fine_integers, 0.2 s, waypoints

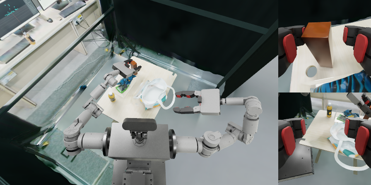R 314 -267 367, 18 85 -49, 98 -21 0, 106. L 839 76 157, 71 -48 -51, -63 -76 -16, 106. Camera -132 -13 1346, 47 3 -88, 4 -100 -1
31389,-26715,36711,-17630,-14288,-10308,10600,83893,7646,15699,23751,-9686,14338,10600

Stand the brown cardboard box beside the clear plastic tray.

31392,-26739,36627,-17690,-14132,-10251,10597,83455,7892,16989,23855,-9627,14114,10550
